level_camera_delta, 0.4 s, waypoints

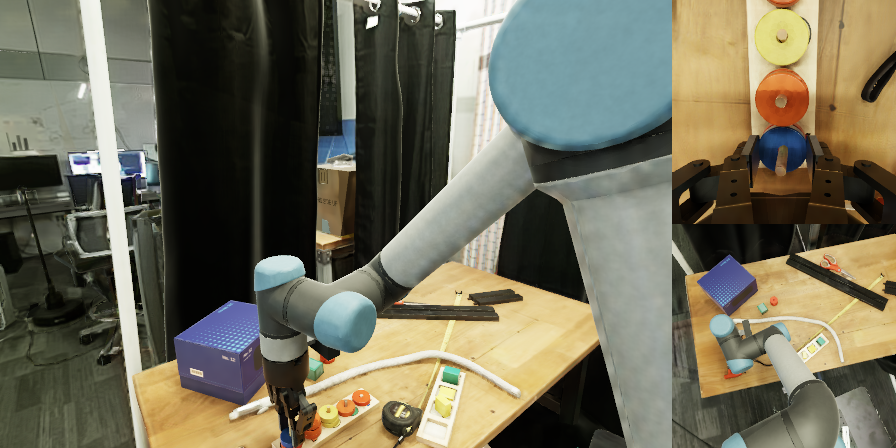R -91 489 512, 1 100 0, 62 0 -78, 33. Camera 536, -1 25 97, 100 3 0

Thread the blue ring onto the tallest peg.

R501501500500499500516
